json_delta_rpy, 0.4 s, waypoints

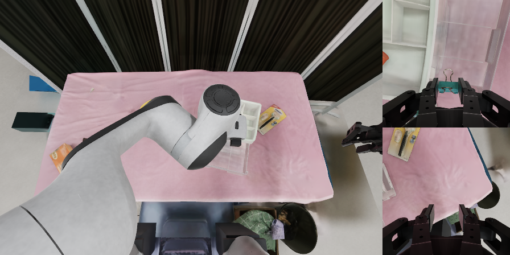R 364 -513 350, 0 0 -100, -47 -88 -1, 35. L 416 -96 240, 7 -3 -100, -99 9 -7, 28. Camera 229 -31 839, 36 0 -93, 0 -100 0

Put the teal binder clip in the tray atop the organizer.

{"right": {"position": {"x": -0.1, "y": 0.0, "z": 0.0}, "grip": 0.42}, "left": {"position": {"x": 58.6, "y": -24.1, "z": 21.1}, "rotation": {"roll": 1.8, "pitch": 3.9, "yaw": 29.4}, "grip": 0.00}}
